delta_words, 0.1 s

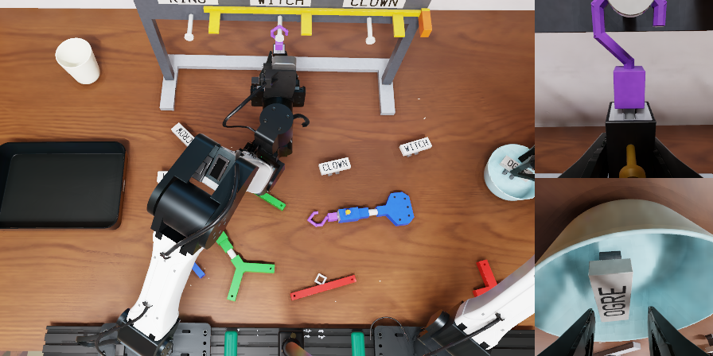R 505 834 327, -35 92 20, -63 -7 -78, 33. L 20 741 515, 2 -8 100, 100 1 -2, 23. Camera 892, 0 94 34, 100 0 0

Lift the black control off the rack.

R right 5 up 35 away 6 tipaway 2 tipright 2 close 1 L left 3 up 19 tipaway 2 tipright 1 close 17
